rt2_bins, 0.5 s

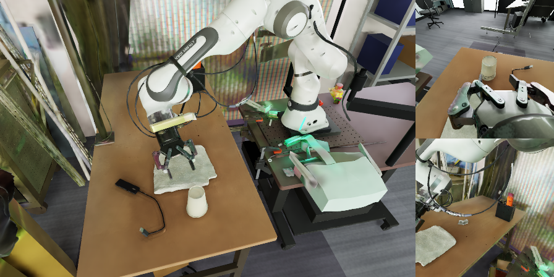R 587 337 110, -24 75 -62, 95 31 0, 76. Camera 599 866 764, -13 -72 -69, -98 18 0

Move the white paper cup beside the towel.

0 107 163 120 154 137 129 76
